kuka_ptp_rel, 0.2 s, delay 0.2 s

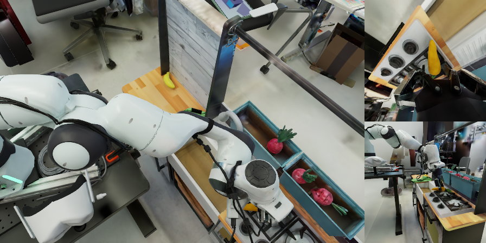R joints -27 89 -28 -42 42 141 -15, 639 -524 56, 22 -16 -96, 62 78 1, 60. Camera 306 -534 970, 27 42 -87, 84 -55 -1

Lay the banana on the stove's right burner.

PTP_REL {A1 3.12, A2 -7.14, A3 0.22, A4 -10.68, A5 1.53, A6 2.67, A7 -2.77}
GRIP(46.2)
